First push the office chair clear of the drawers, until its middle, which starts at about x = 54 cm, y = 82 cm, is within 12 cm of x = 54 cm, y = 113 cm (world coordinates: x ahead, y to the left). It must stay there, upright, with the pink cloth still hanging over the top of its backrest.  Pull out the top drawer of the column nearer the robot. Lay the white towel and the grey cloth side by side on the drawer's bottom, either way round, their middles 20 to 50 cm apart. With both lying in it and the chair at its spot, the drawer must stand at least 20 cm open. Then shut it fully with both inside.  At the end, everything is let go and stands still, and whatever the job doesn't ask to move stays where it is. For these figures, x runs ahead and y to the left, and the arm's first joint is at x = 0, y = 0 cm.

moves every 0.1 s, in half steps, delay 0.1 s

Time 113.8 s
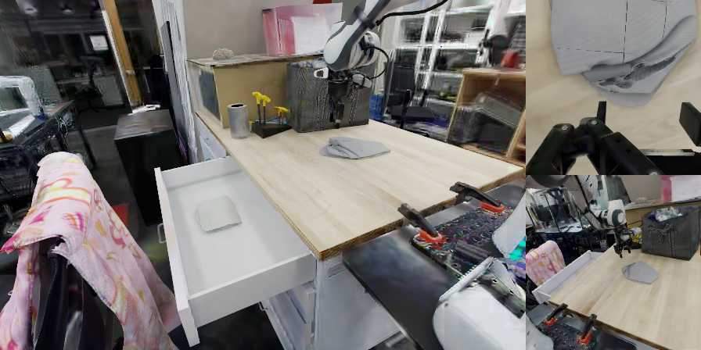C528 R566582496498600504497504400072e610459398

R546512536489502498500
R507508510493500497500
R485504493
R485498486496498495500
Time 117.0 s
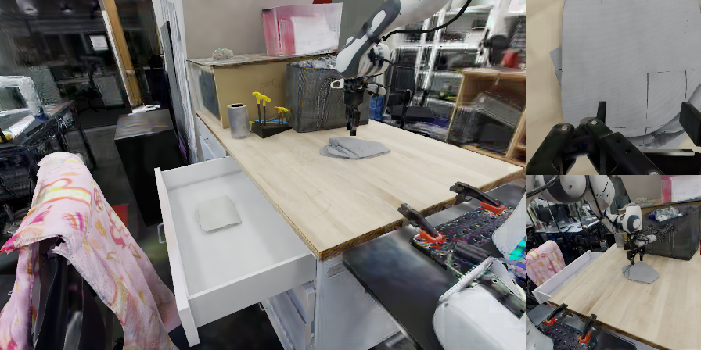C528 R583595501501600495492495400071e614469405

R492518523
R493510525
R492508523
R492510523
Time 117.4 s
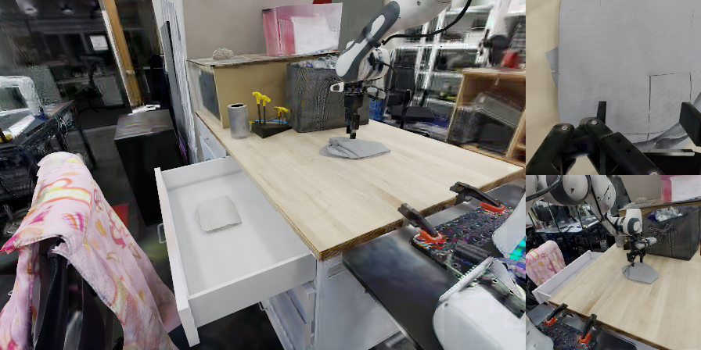C528 R583597501500600495492495400071e614470406

R491512519
R492512513
R493508507
R495504504
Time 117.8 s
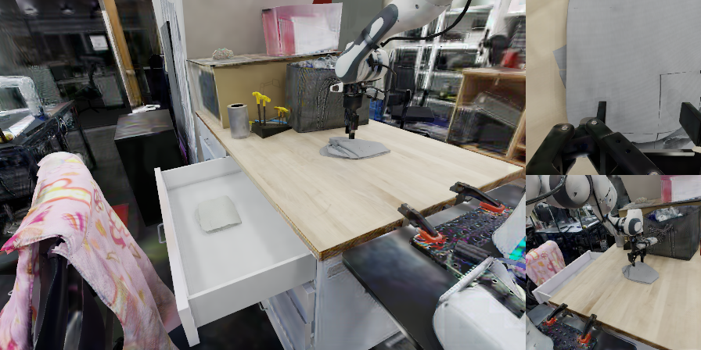C528 R582598503500600496492496400071e614472407

hold
R499496498
R499494496
R501496494
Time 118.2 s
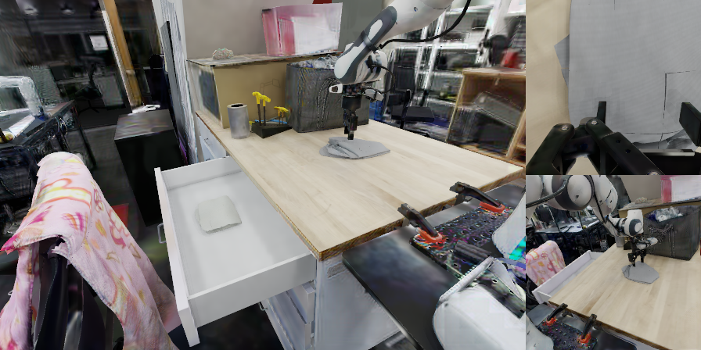C528 R582599504499600496493496400071e614474408

R503496493
R503496493
R503496493
R503496493
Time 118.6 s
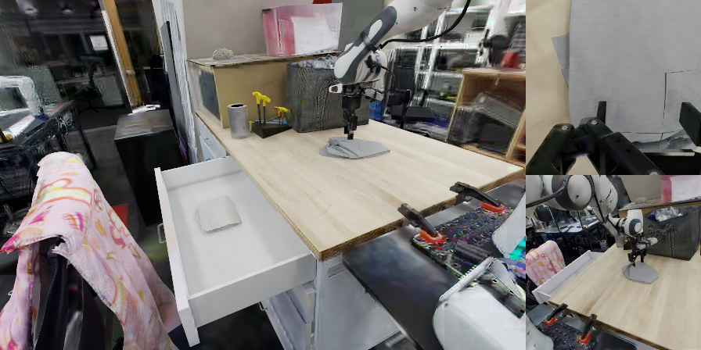C528 R581598504499600496493496400071e614474408

R504496495
R504496495
R502496496
R502496496
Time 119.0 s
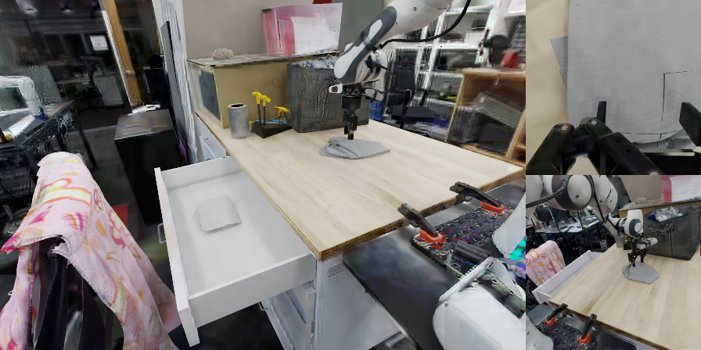C528 R582599504500600496493496400071e614474408

R502496496
R502498496
R502498496
hold
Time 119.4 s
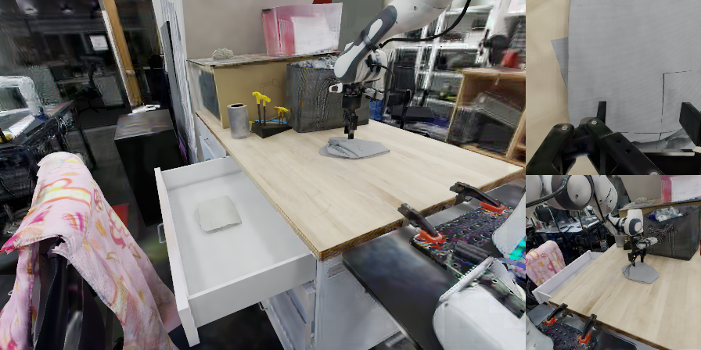C528 R582598504500600496493496400071e614473408

R500500497
R499500496
hold
hold
hold
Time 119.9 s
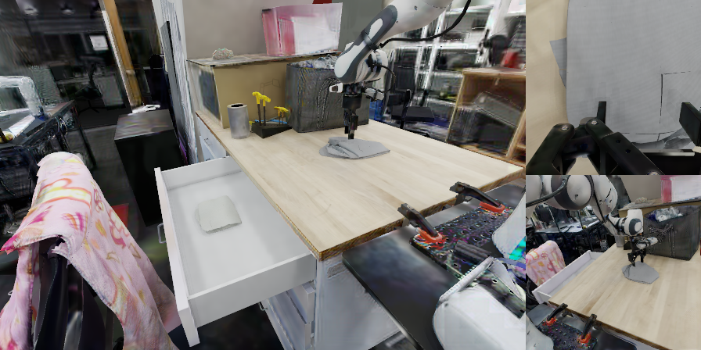C528 R582598503500600496493496400071e614473408

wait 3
R500516503
R500532503
R498546504
R499558508
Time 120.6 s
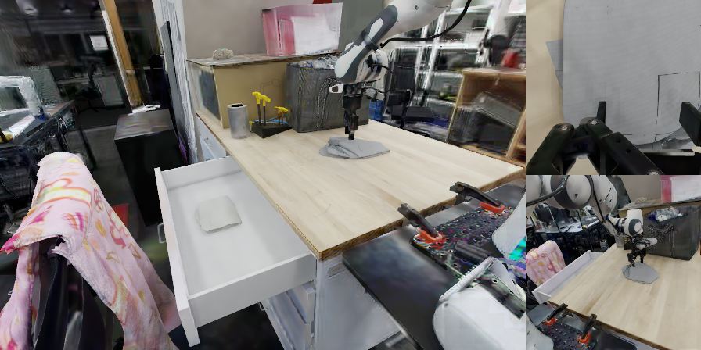C528 R582599502500600495493495400071e614473408

R497552512
R499542516
R499534516
R499532516
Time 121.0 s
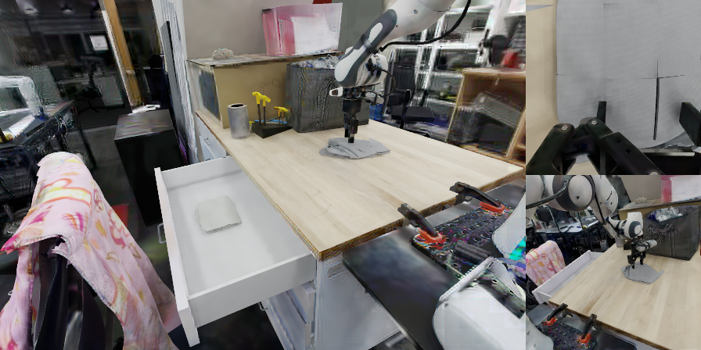C528 R582601502499600495493495400071e614474408

R499532516
R499532516
R501532514
R501530514
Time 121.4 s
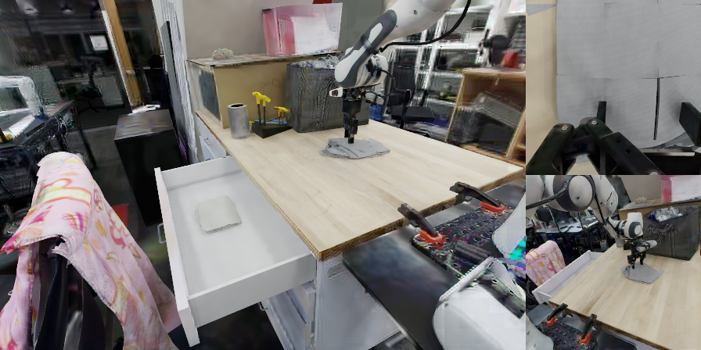C528 R582602502499600495493495400071e614474408

R501528514
R501528514
R501528514
R501528514
R501528514
R501528514
R501528514
R501528514
R502506516
R503486518
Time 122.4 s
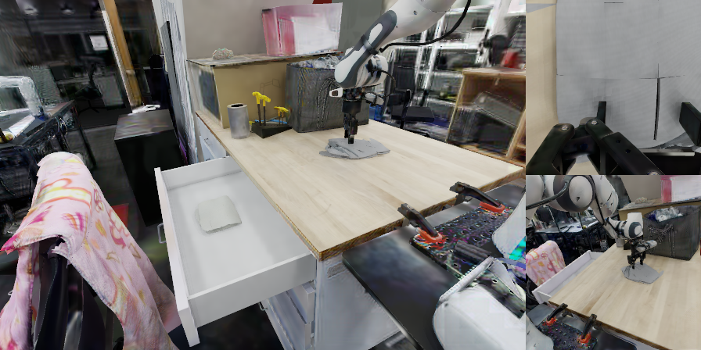C528 R582602502499600495493495400071e614475408

R502486516
R502486516
R501490512
R501490512
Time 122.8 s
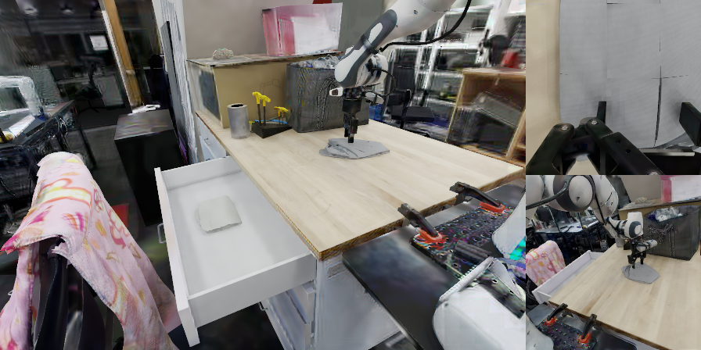C528 R582601503499600495493495400071e614474408

R501496512
R501502514
R501508512
R501514512
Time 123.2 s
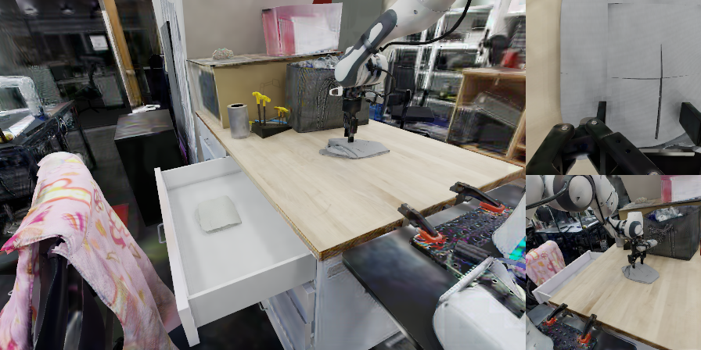C528 R582601503499600496493496400071e614474408

R501518512
R501522512
R501526512
R501530512
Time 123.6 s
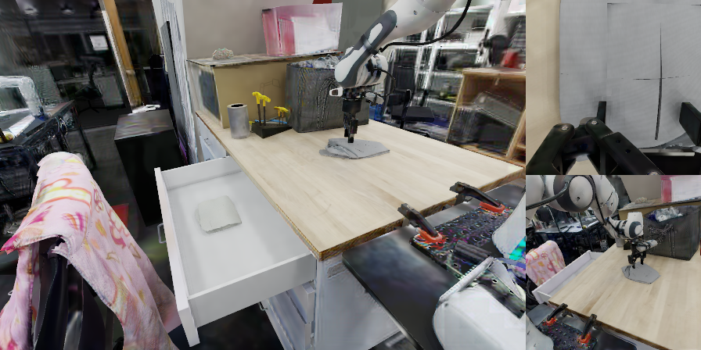C528 R582602503499600495493495400071e614475408

R501528512
R501526512
R501526512
R501526512
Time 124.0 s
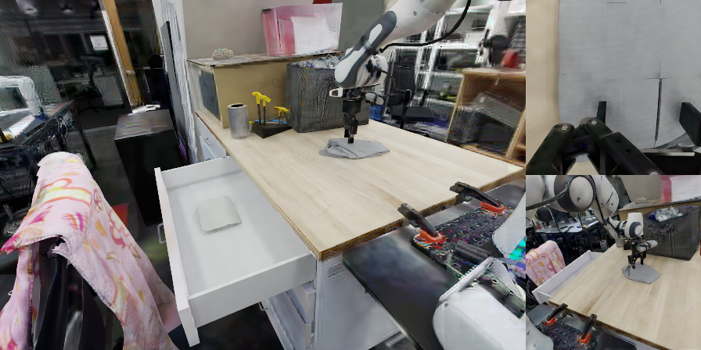C528 R582602503499600495493495400071e614475409

R501526512
R501526512
R501524512
R500522510
R500522510
R500522510
R500502503
R501480494
R501476502
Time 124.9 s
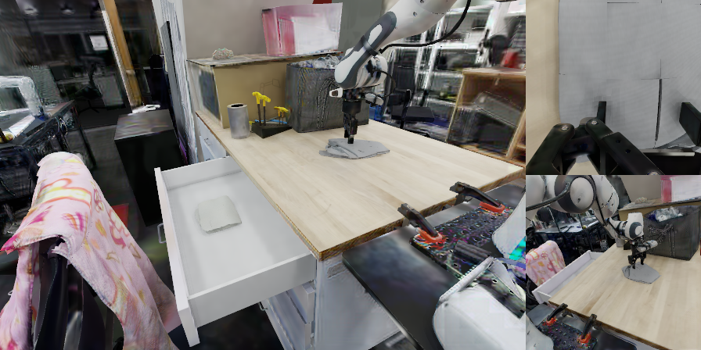C528 R582602503499600495493495400071e614475409

R502474506
R502480513
R502486520
R503488518
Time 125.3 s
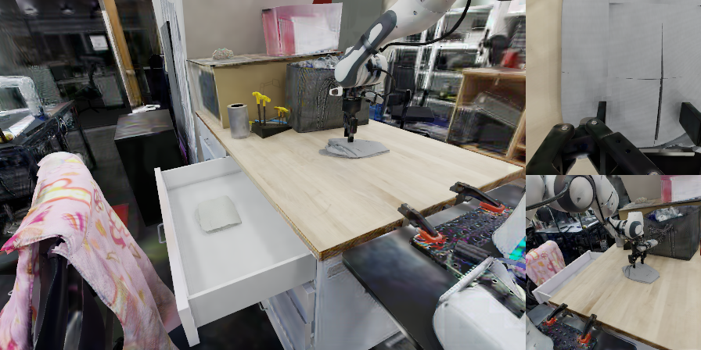C528 R582601504499600496493496400071e614475409

R502494516
R502504513
R501510512
R501514509
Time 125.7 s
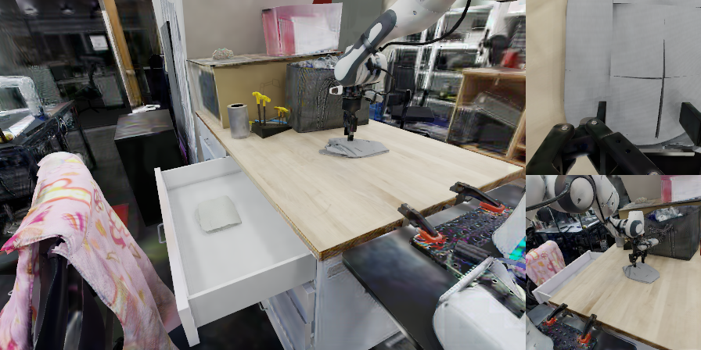C528 R582601505499600496492496400071e614476409

R501516509
R500516507
R502518506
R501520504
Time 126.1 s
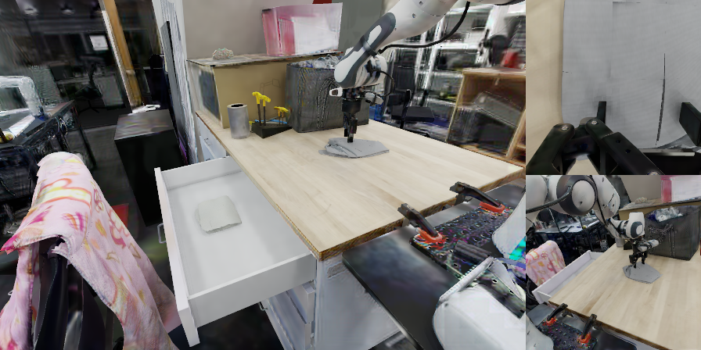C528 R582602505499600496492496400071e614477409

R501522504
R501522504
R500522503
R500522503
R500520503
R500520503
R500520503
R500520503
R500520503
R500520503500498500460
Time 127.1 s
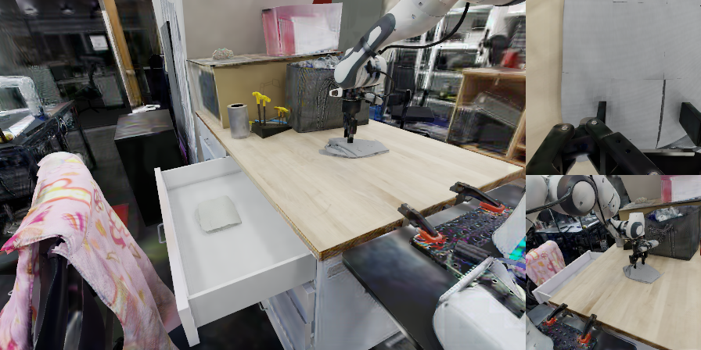C528 R582603505499600496492496400071e614477410

R500520503500498500460
R501522502500498500460
R499528496499500498460
R500530493497500500460
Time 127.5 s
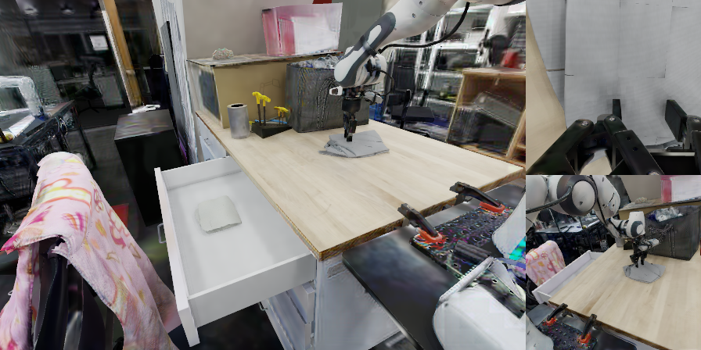C528 R582601507499600497493497400042e614477409

R499534488497500500464
R499534488497500500467
R499534488497500500467
R499534488497500500467
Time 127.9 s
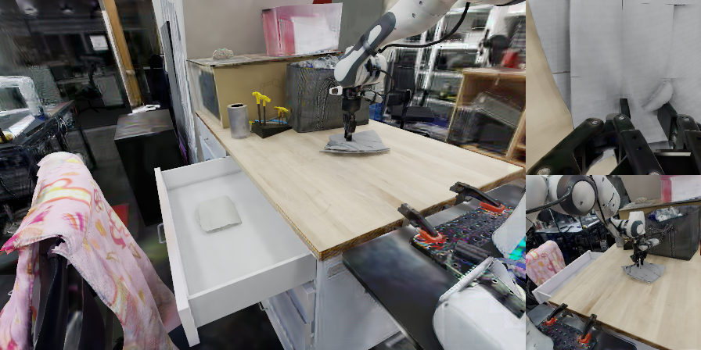C528 R582601507499600497493497400034e614477409

R499534488
R499534488
R499534488
R499534488
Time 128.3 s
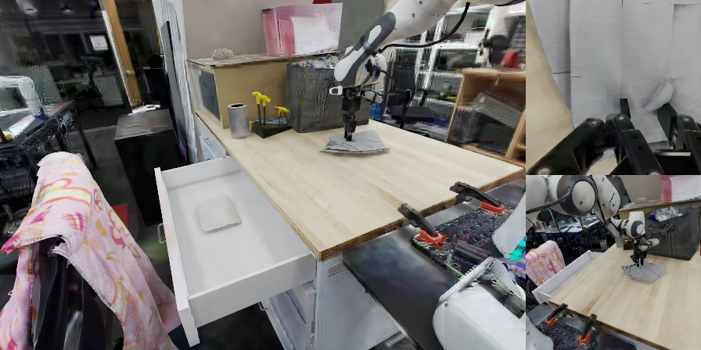C528 R582601507499600498493497400033e614477409

R499534488
R501534487
R501534487
R501534487
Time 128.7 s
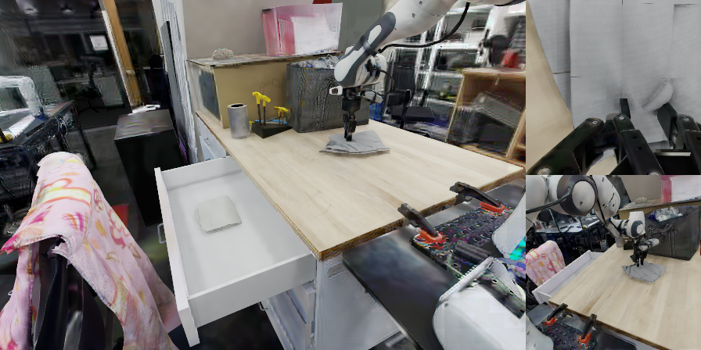C528 R582601507499600498493497400033e614477409

R501534487
R501534487
R501534487
R501534487
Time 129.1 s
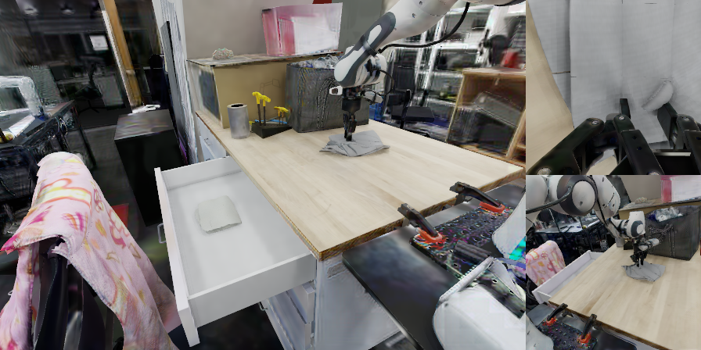C528 R582601507499600498493497400033e614477409

R501534487
R501534487
R500520490
R500506490
R500494493
R500480493
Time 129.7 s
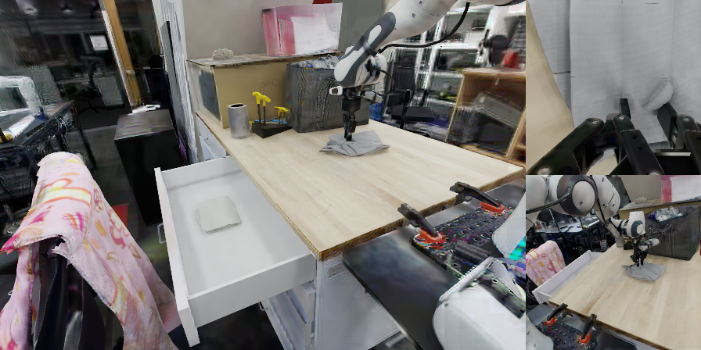C528 R582601507499600498493498400033e614477409

R500450493
R500422493
R500394493
R500378493
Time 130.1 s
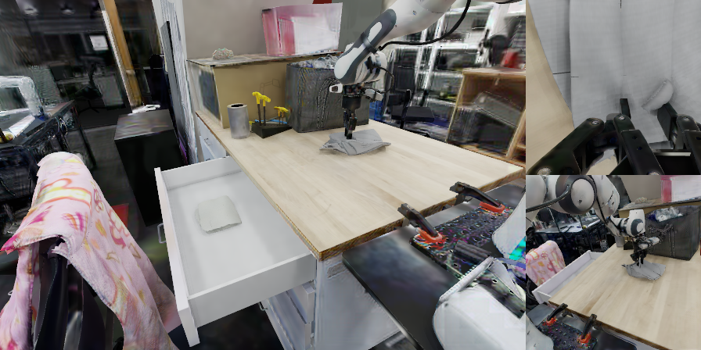C528 R582597508499600497493497400033e614475409

R500370490
R498372487
R496408484
R494442482
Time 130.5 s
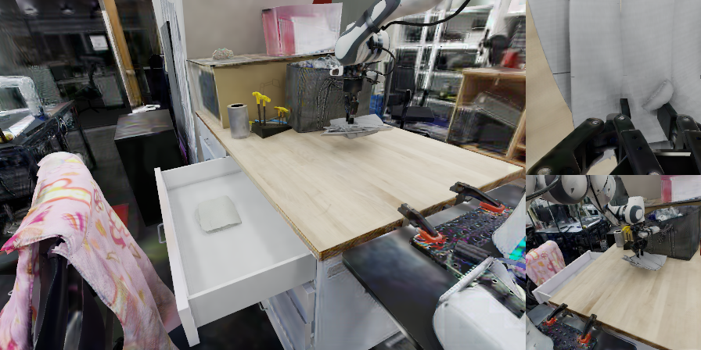C528 R583581509501600498493498400033e615469405

R493472480495500504490
R493488480495500504490
R496492484
R498490487
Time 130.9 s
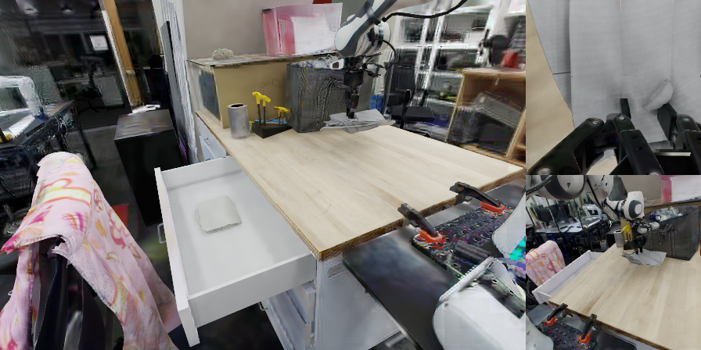C528 R582577508500600497493497400033e615466404

R500488493
R502490496
R502494499
hold
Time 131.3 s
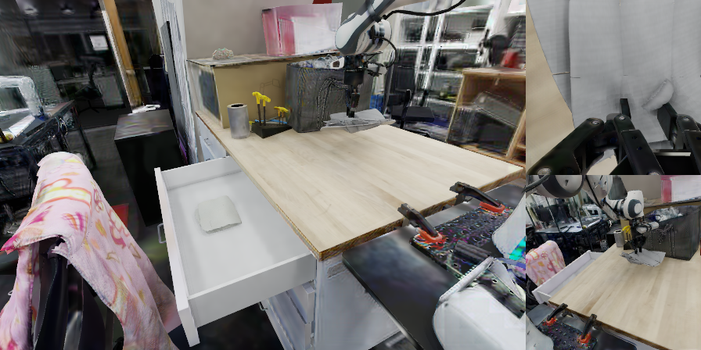C528 R582576507499600496493496400033e615465403

hold
R498504501
R500502503
R498502504
R498502504
R498502504
R498502504
R498502504
R498502504
R498502504
R498502504
R498502504
R499502506
R499502506
R501502504
R475486479500496503490
R452470453501492504490
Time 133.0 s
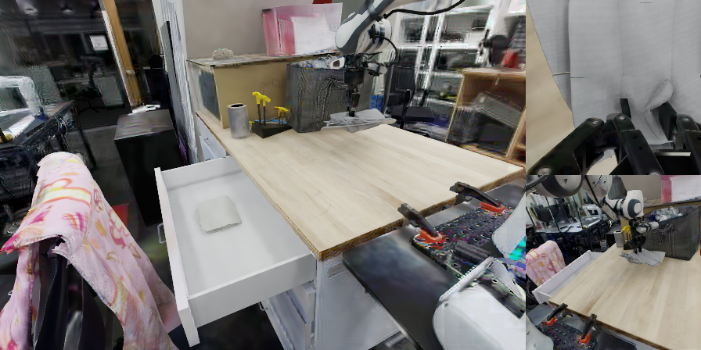C528 R582576506499600496493496400033e615464402

R427458427500488507490
R421450404500486507490
R412454381502484506490
R406464363504484505490
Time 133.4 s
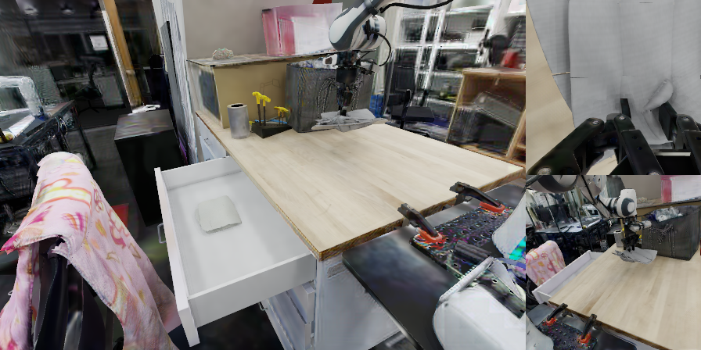C528 R570572499495600495499495400033e613460399

R401478349502484503490
R399488343502486503490
R399492343502488503490
R402494346504490505490
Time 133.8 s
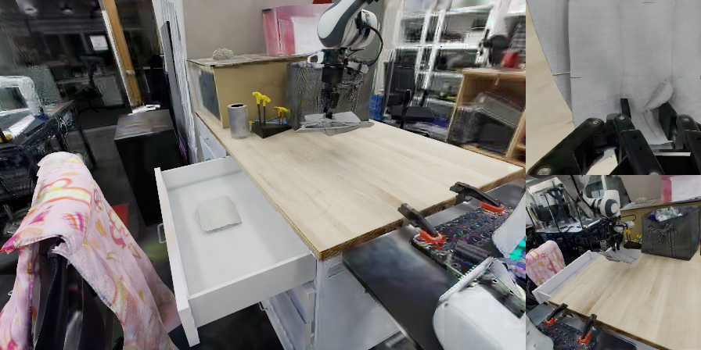C528 R552569481491599495509495400033e610451391

R403492348504490505490
R404492352505490504490
R405492354505492504490
R403492358505492504490
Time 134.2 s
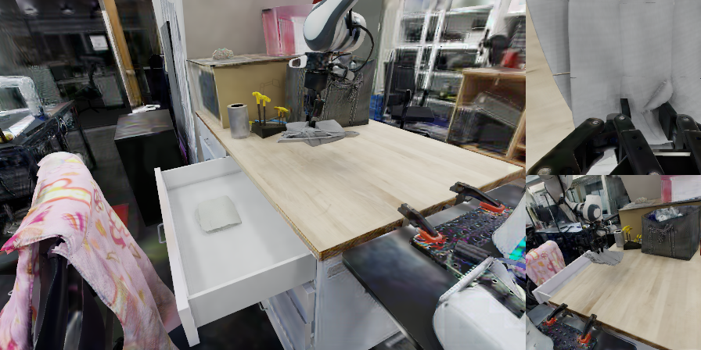C528 R533570460488599494517496402033e606445384

R403492358505492504490
R401492362504490505490
R399494363504490505490
R399494366504492505490
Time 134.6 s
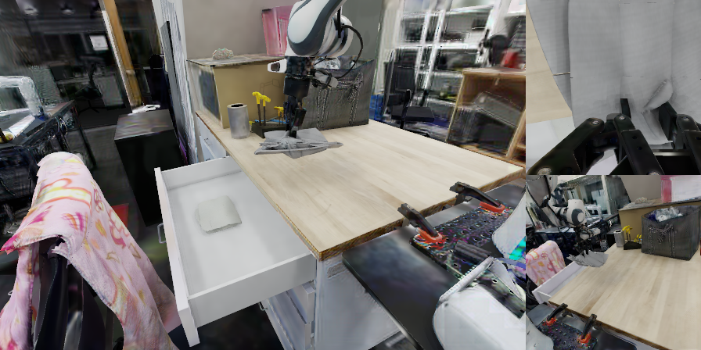C528 R515570439485599493524497403033e601443378

R398494369504492505490
R397496370505492506490
R395496371505490506490
R393498372505490506490
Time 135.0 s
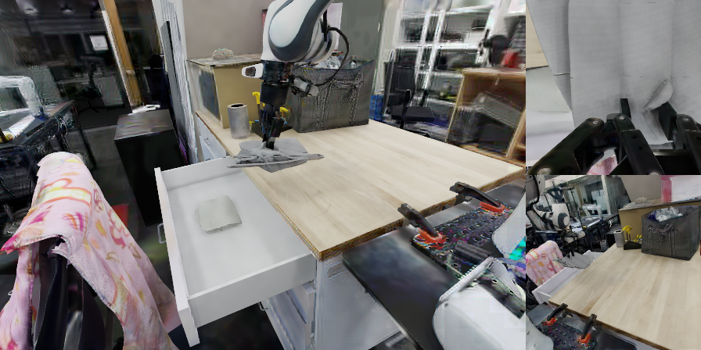C528 R497569418482598492531498405033e595442374

R393500375506490505490
R390504377506490505490
R386522383505488506490
R381538386503486508490
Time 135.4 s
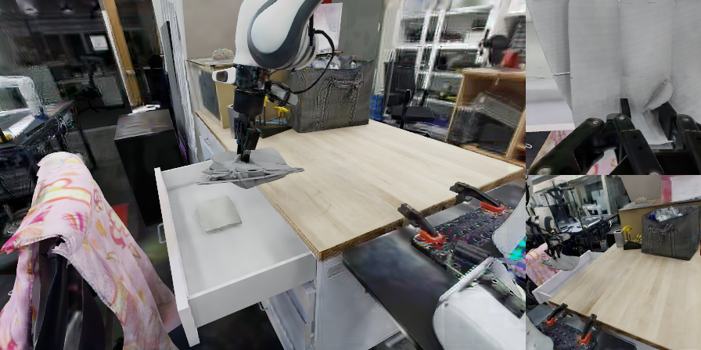C528 R481569397479597492537500407033e588443370

R401576414503492510490
R420608440502496513490
R451638473501502514490
R474656494501502514490
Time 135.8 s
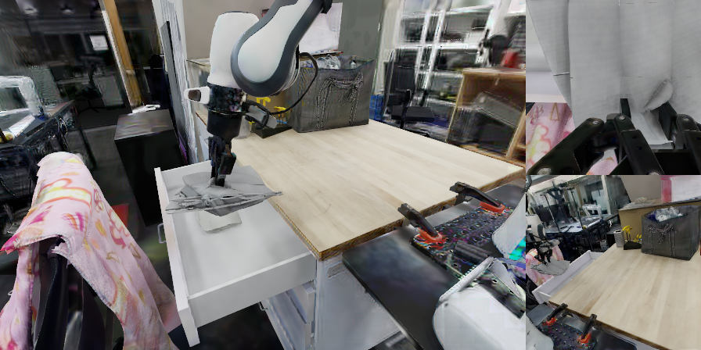C528 R468577381474596491542503409033e579449371

R489660508501504514490
R495658511502504513490
R501646512505504511490
R504634512509504509490
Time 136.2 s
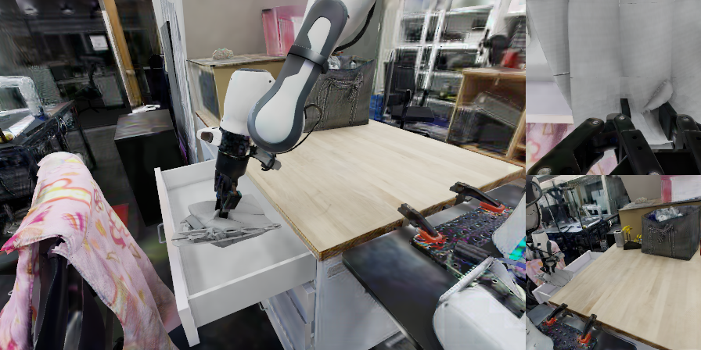C528 R468600381468594491541505409033e570462377

R503620518511504505490
R503612525512504503490
R494598536513502501490
R487588544514502499490
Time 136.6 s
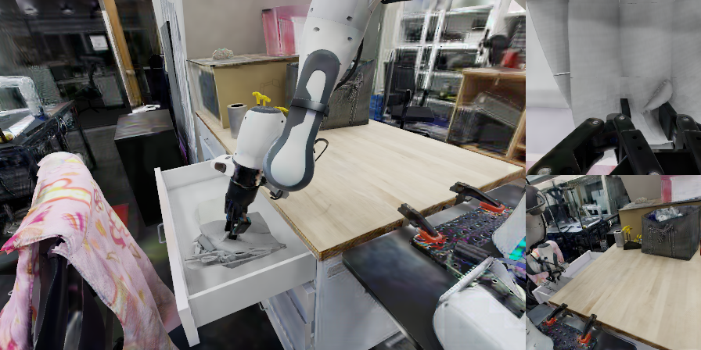C528 R471619384466594495539509408033e561473378

R477576554513502498490
R470568558515502497490
R464564560515502497490
R464564563514500495490
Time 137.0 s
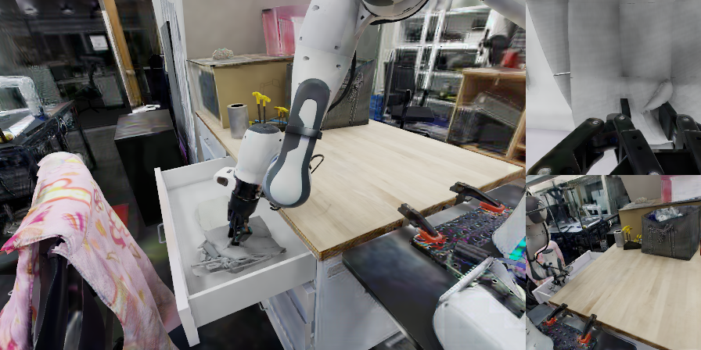C528 R470630391467595501538514408033e556482376

R466566562513500493490
R467566563514502492490
R475550548511500495490e476560488
R481534528509500496490
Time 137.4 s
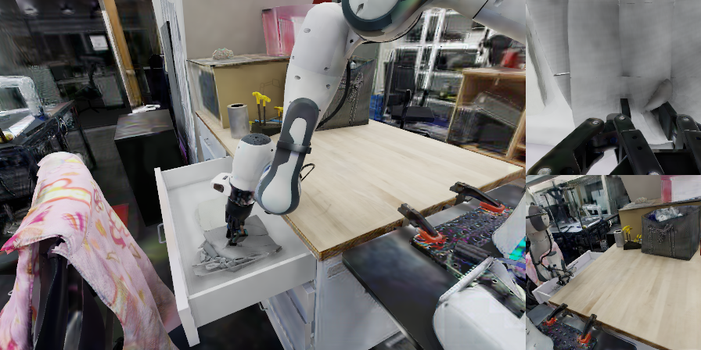C528 R466637399469595506537518409033e553490376

R489522513505500496490
R495516506504498495490
R498512504504498495490
R499510506
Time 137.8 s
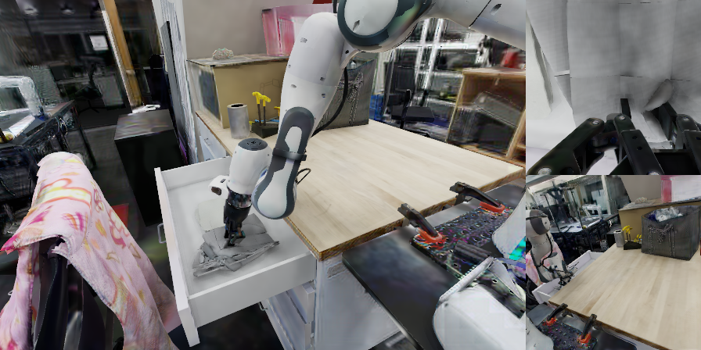C528 R464640401469595508537519409033e551494375

R501508504
R501506502
R503504500
hold
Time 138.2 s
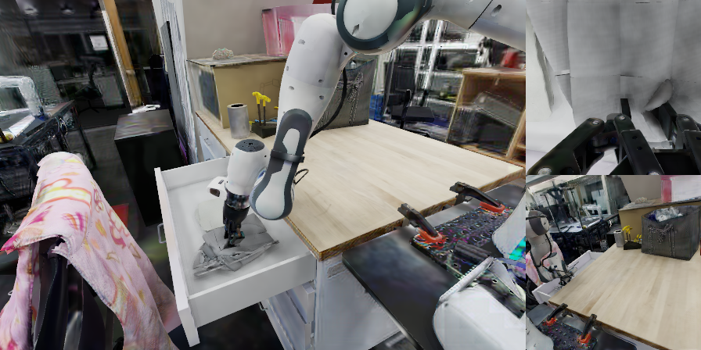C528 R464641402471595509538520410033e551495374

hold
hold
hold
hold
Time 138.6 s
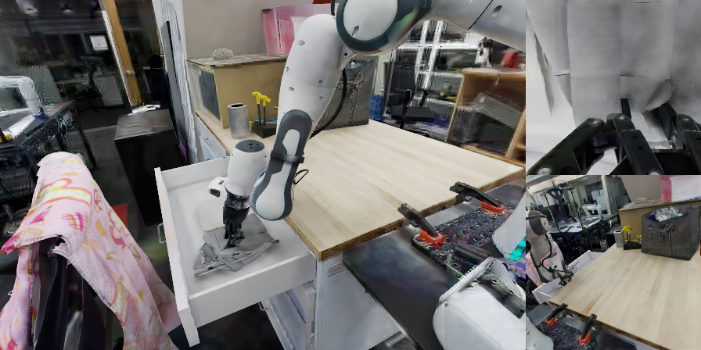C528 R464641402471595509538520410033e550495374

hold
R502498499498500501521
R502496499498500501521
R502494499498500501521
R502492499498500501513
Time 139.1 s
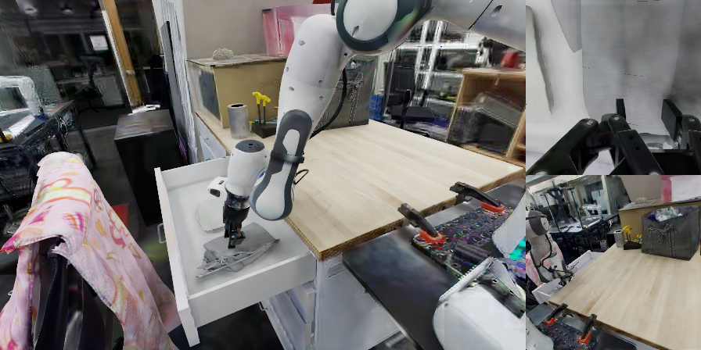C528 R464641402471595509538520410045e550495374

R509468496
R517444493
R520416490
R523394488
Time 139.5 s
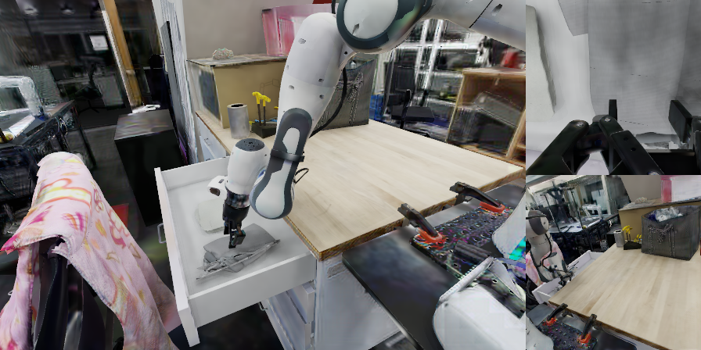C528 R464639402471595509538521410054e551493374

R505370494500500493500
R487356499501500484500
R466348507501500477500
R448348513502500476500
